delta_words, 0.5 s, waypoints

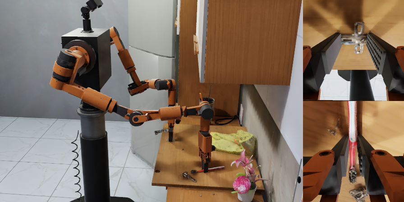R 261 895 1490, 5 100 1, 25 -1 -97, 12. L 112 893 1826, -1 100 -1, -11 -1 -99, 37. Camera 932, 0 34 94, 100 0 0

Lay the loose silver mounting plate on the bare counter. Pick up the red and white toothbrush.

R left 9 up 35 away 13 tipaway 1 cw 3 tipleft 1 close 12 L right 4 up 29 away 17 tipaway 0 close 9
